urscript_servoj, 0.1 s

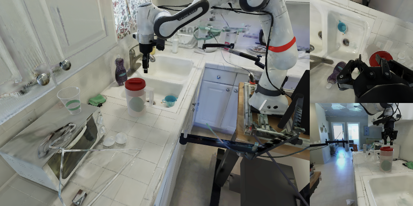R joints -8 32 27 -86 -19 116 8, 688 148 270, 2 -4 -100, -25 97 -5, 59. Camera 321 1041 780, 26 -74 -62, -94 -33 0
servoj([-0.1419, 0.5655, 0.4653, -1.4981, -0.3246, 2.0283, 0.1332])
rq_move(84)

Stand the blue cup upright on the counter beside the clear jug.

servoj([-0.2142, 0.5030, 0.4808, -1.5834, -0.2781, 1.9967, 0.0642])
rq_move(85)
